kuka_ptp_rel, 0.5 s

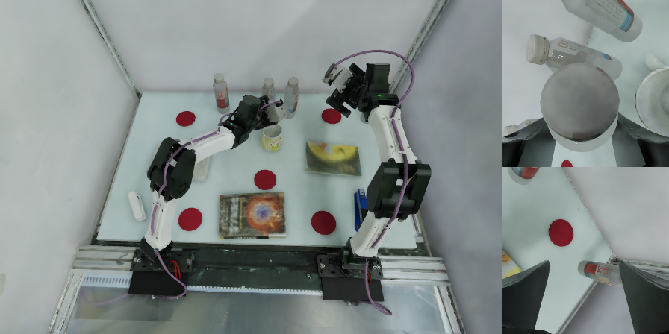R joints -3 104 96 -27 -19 -58, 523 -303 256, 80 29 -53, 60 -53 60, 87. L joints -35 125 94 7 -7 51, 539 -6 156, 82 -42 -39, -55 -39 -74, 57. Camera -175 -24 950, 50 5 -86, 4 -100 -3

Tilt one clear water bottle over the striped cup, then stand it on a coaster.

R: GRIP(87.0)
L: PTP_REL {A1 -1.07, A2 0.64, A3 -3.58, A4 4.25, A5 -1.84, A6 34.06}
L: GRIP(30.0)
